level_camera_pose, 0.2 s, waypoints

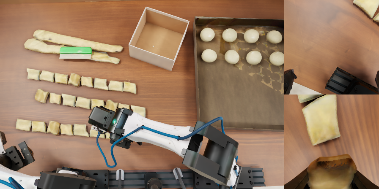R -65 869 116, -4 100 2, 33 0 95, 44. L -406 791 22, -8 98 17, 86 -1 51, 94. Camera 919, -1 96 29, 100 1 0
R484717279496600502533500595044 L398698255492598517586499551094

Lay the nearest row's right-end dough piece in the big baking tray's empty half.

R483717279496600502532500595042 L399698255492598517586499551094
